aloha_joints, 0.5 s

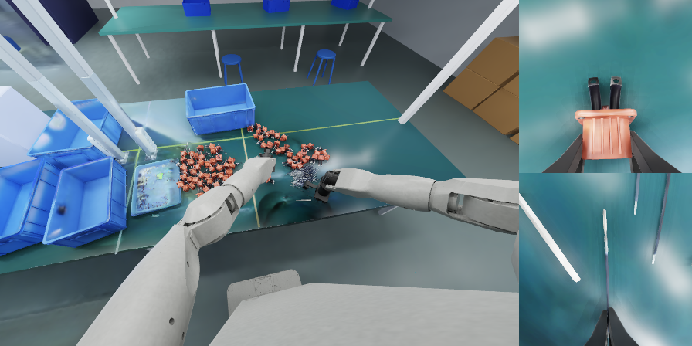R joints -48 -58 92 84 -41 -49 21, 473 -361 12, -1 0 -100, 78 -62 -1, 1. L joints 51 -4 -78 -31 79 35 -21, 719 -121 28, 41 -14 -90, -31 -95 1, 32. Torso joints -182. Base. Head -12 57. Camera 170 45 852, 53 -12 -84, -20 -98 2
[0.889, -0.062, -1.368, -0.535, 1.373, 0.607, -0.374, 0.35, -0.842, -1.006, 1.602, 1.461, -0.714, -0.847, 0.370, 0.02, -0.182, 0.000, 0.000, 0.000, -0.205, 1.001]

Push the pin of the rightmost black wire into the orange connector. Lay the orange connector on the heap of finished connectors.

[0.889, 0.007, -1.346, -0.705, 1.395, 0.652, -0.469, 0.00, -0.837, -1.042, 1.600, 1.503, -0.728, -0.820, 0.357, 0.00, -0.182, 0.000, 0.000, 0.000, -0.205, 1.002]
